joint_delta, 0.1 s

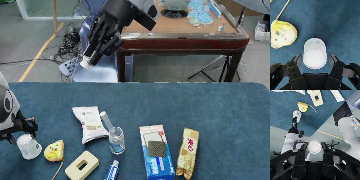R joints 41 2 -22 -100 42 92 30, 452 87 460, -33 58 -74, -87 -50 0, 27. L joints 13 9 5 -141 -1 150 134, 456 402 94, -1 0 -100, -34 94 1, 60. Camera 9 -23 747, 73 0 -68, 0 -100 -1

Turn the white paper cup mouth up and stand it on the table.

R500500500500500500500473 L501512499501497512502499
